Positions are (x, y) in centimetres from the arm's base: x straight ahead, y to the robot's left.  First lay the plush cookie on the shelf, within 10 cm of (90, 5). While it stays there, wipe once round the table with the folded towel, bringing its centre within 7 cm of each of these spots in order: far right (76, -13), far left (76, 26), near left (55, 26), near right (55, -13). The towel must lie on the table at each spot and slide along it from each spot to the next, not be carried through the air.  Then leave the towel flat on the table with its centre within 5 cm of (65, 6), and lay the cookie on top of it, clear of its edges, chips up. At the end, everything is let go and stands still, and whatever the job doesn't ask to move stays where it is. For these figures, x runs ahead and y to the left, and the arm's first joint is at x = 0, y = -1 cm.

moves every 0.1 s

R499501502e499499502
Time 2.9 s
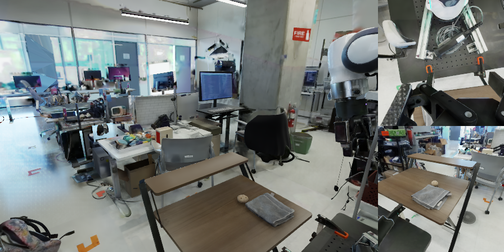C516 R625566389513595472412498453089e673476305

R495503509501500501500e496497507
R489508520503500501500e492494514
R481513533505500502500e486491525
R474519545506500503500e479488536
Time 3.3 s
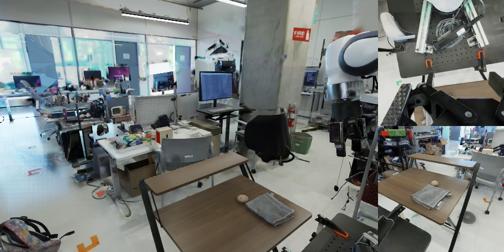C516 R623568393511596475412498453089e672476307

R467524556507500503500e472487547
R460529566508499504500e466487557
R455535574509499504500e461489567
R450542580510499505500e456493574
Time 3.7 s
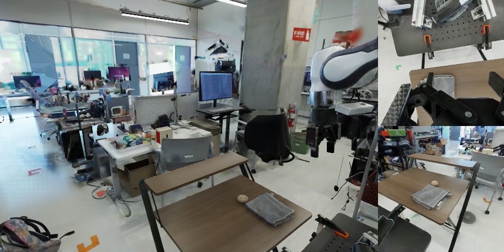C516 R612577412505599487412498453089e664472321

R447549583510498505500e452499579
R445555584511498506500e449506583
R444561584511498506500e448514585
R445567582512498507500e448522585
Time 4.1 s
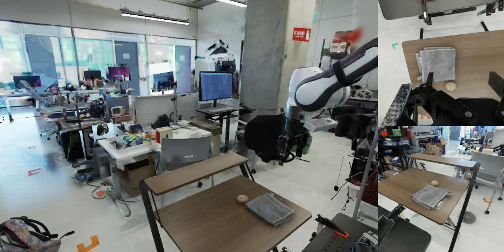C516 R598593435499600501413499451089e651473341

R448571579512499507500e448530584
R451575574512499507500e450537581
R453576568512499507500e452544576
R456576561512499507500e454549570
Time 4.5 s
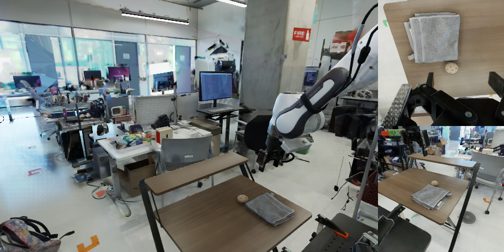C516 R586614454491598515413500450089e638482363

R459574553512499507500e458553563
R464571546512499507500e462555556
R468566538511499507500e467555549
R473560532510499506500e471552541
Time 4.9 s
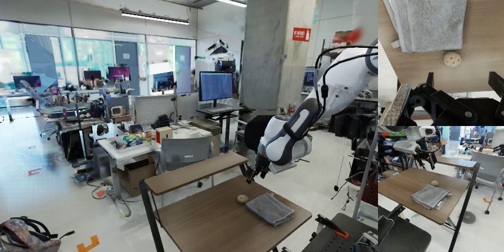C516 R578633464485596525414500449089e629494377

R477552526509499506500e476548534
R481542522508499505500e480542527
R484532518506499504500e485534520
R488520514505499502500e489524513
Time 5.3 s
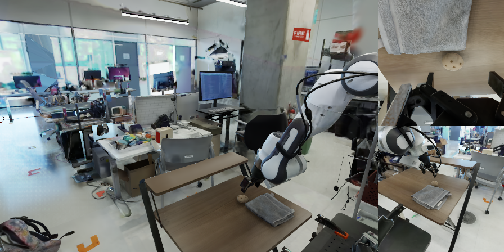C516 R573648469480592532414499449089e623506386

R490510512503499501500e493515507
R492502510
R494499508
R495498507
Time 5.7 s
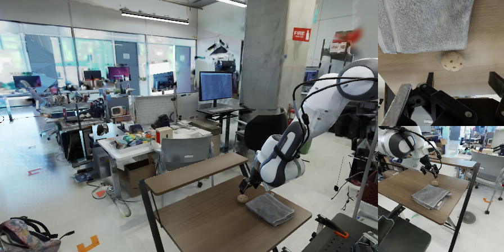C516 R572650471479592534414500448089e622509387

R496499505
R497500504
R498501503
R500502502
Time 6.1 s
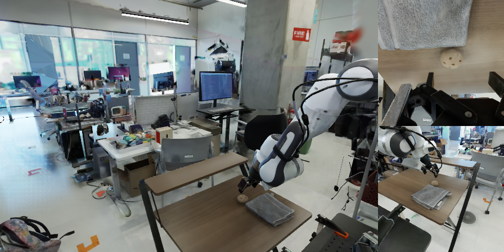C516 R571649471479592534415500448089e622509388

R501501501
R502501501
hold
hold
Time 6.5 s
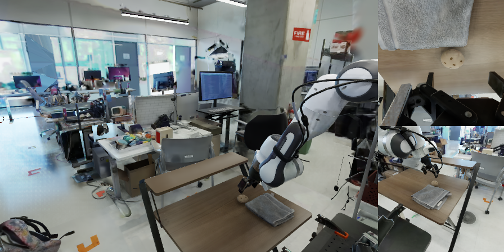C516 R571650472479592534415500448089e622510388

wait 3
R499507502
R498515505
R497525510
R496531512
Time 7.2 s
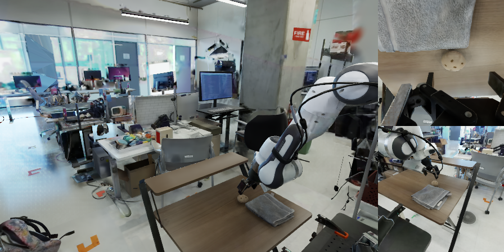C516 R571653473480592534415500448089e621513389

R496527512
R496525512
R496521512
R497518512
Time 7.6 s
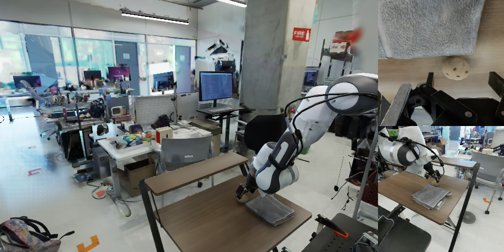C516 R570661475480592533415501448089e619519392

R497515511
R498512509
R498510509
R499510508
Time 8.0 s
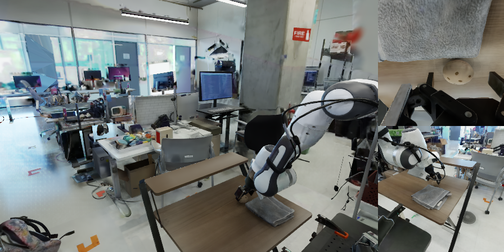C516 R569664476480592534415501448089e618523393

R499510508
R499510508
R499508507
R500505506
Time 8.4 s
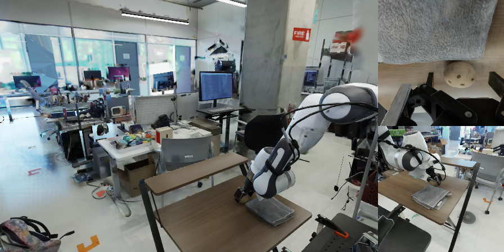C516 R569667477480592534415501448089e618525394

R500503505
R500501504501501502460
R500500503501501502460
R501500503501501502460
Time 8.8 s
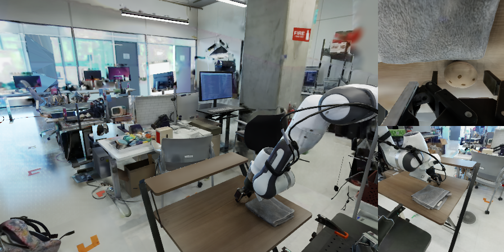C516 R569667478480592534414501448072e618526394

R501501502500500501460
R500501501500500501460
R498500500500500501460
R497500499500500501460
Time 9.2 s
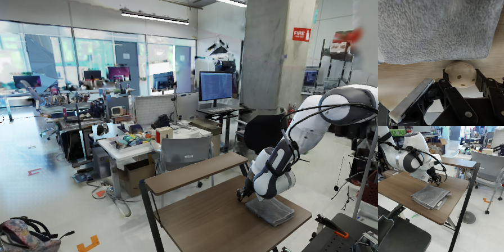C516 R570667479480591535414501449046e618526395

R497500498500499501460
R498500499500499500460
R500500499500499500460
hold
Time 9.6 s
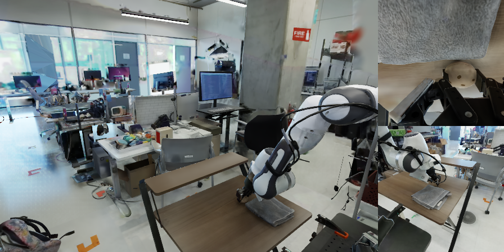C516 R569667478479591535414500449046e619527395

hold
hold
hold
hold
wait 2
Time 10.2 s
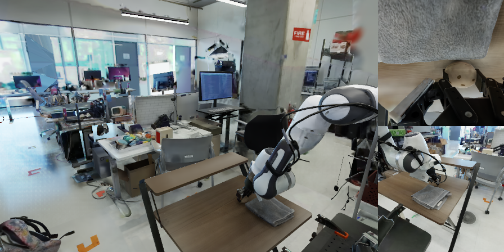C516 R569667479479591535414500448046e619527395

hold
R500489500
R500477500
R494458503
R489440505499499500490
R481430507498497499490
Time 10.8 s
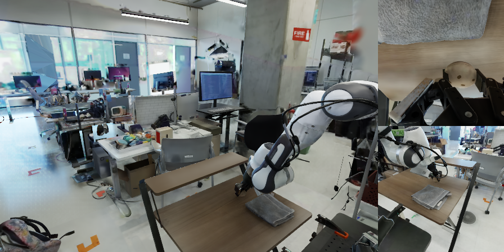C516 R566658482477590537415500448045e620522394

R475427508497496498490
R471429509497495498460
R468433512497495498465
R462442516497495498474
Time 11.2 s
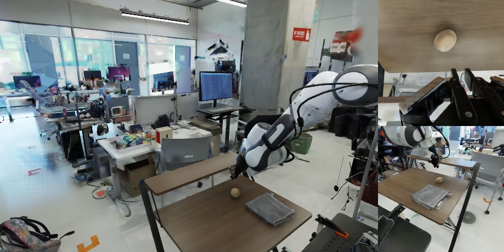C516 R556638487475590535418499443014e621513390

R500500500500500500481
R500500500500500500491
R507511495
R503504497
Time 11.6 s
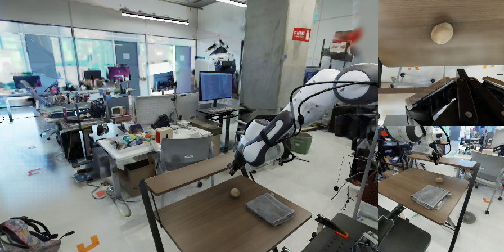C516 R555636488475590535418499443000e622512390

R500497498
R499496498
R500497498
R500498497500497496540
R500499496500495493540
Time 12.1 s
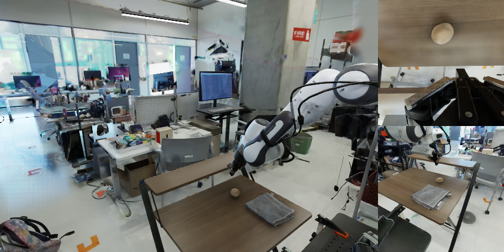C516 R555636488475590535419500442007e621513389

R500500495501490488540
R502502495501487483540
R503502495501485479540
R503503496501484478540
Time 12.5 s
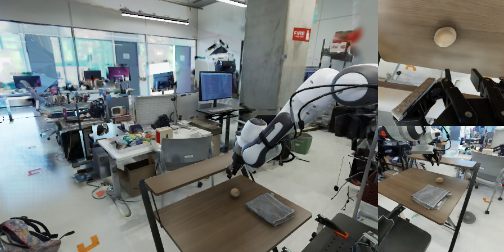C516 R555638486483593533428512431044e618513387

R503503497502484477540
R503504498502484477540
R504505499502484477531
R503507500502483477522
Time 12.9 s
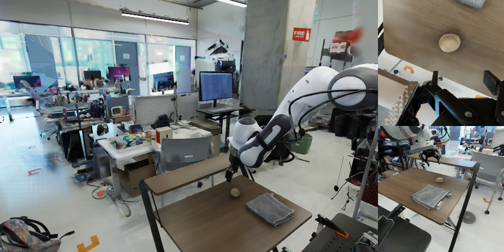C516 R555638484497594533446526420080e613513384

R503507501502483477513
R503507502503483477500
R503507502503483477500
R502507502503483477500
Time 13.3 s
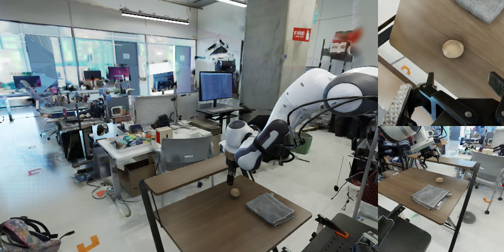C516 R555640482510593535468537413089e608515382

R502506502503484477500
R502505502503484477500
R502505503504484477500
R502504503504483477500
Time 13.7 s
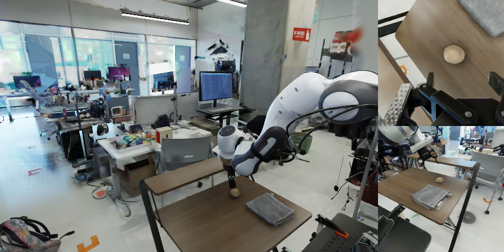C516 R556642481520590539489542410089e604518379

R502504503504483477500
R502504502504483477500
R501503502504484477500
R501502502504484477500
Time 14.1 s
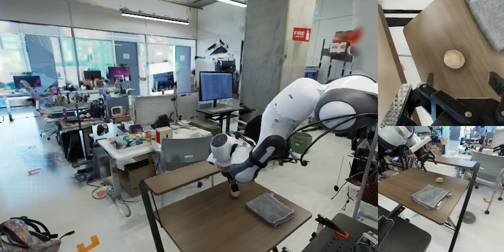C516 R556644479532582547518543412089e599522376

R501502503504484477500
R501502503504483477500
R501502503504483477500
R501501503504483477500
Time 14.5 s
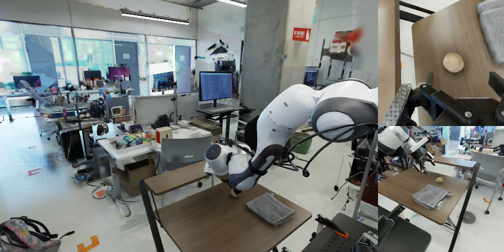C516 R556646478539574555543538418089e595526373

R500501502505483477500
R500500502505483477500
R500500502505483478500
R500500502505484478500
